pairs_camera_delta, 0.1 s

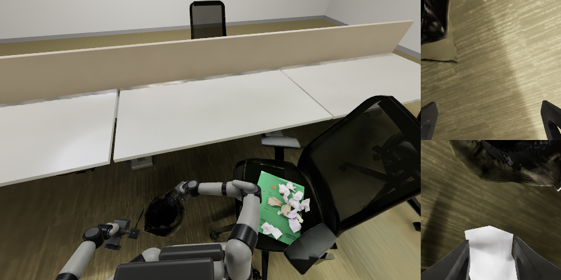R -160 344 1117, -14 60 79, -71 -61 35, 37. L -441 492 919, 1 68 73, -11 73 -68, 89. Camera 1466, 0 -68 -73

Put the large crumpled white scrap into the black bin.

R: position x=-36 y=+17 z=+11 rotation rx=+1.4 ry=-1.9 rz=+1.0 grip=-37 | L: position x=+0 y=+0 z=+0 rotation rx=+0.0 ry=+0.0 rz=-0.1
